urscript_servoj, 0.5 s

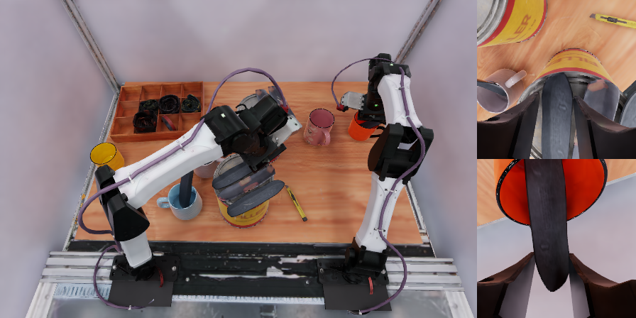R joints -9 134 131 -73 19 -87, 480 -474 125, 15 -35 -92, 95 -21 23, 36. L joints -55 104 108 -64 -6 4, 251 -22 224, 37 -35 -86, -82 -56 -12, 40. Camera -118 12 854, 51 2 -86, 2 -100 -2
servoj([-0.1606, 2.3445, 2.2835, -1.2728, 0.3298, -1.5235]) # right
rq_move(148) # right
servoj([-0.9655, 1.8105, 1.8915, -1.1227, -0.1125, 0.0657]) # left
rq_move(136) # left

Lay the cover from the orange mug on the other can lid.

servoj([-0.1618, 2.1942, 2.2266, -1.2791, 0.3527, -1.3835]) # right
rq_move(255) # right
servoj([-0.9546, 1.8252, 2.0270, -1.2433, -0.1069, 0.0747]) # left
rq_move(140) # left
